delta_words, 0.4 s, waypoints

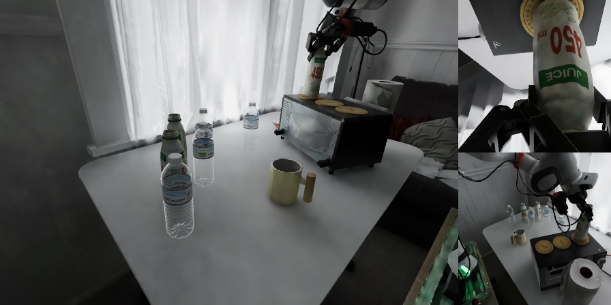R 341 46 934, -9 86 50, -98 1 -18, 56. Camera 399, 1 44 90, 100 -3 0

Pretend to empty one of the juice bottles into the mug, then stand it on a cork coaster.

R up 1 near 2 open 31
